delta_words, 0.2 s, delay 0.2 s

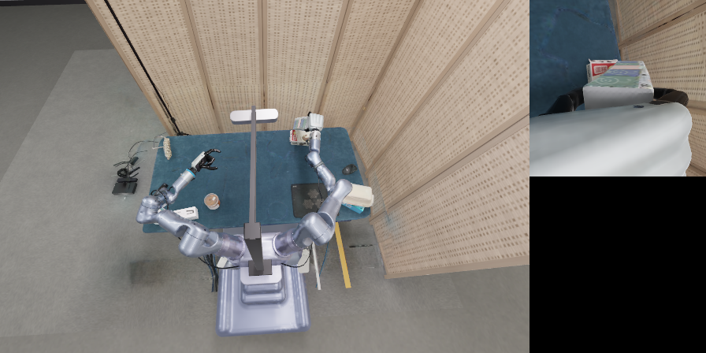R 248 999 876, -29 80 53, 18 -50 85, 66, tips 1 87 128, -9 141 145, -18 87 88, -34 86 78, -51 86 70. L -256 999 622, 98 -17 -7, 8 4 100, 93, tips -8 76 134, 0 155 141, 15 85 91, 30 85 78, 46 87 67. Camera 1300, 0 89 46, 100 0 0

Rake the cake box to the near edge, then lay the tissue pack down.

R right 12 down 6 away 16 tipaway 2 cw 2 tipright 4 close 45t500499501 L right 0 open 5t500500500i500500500
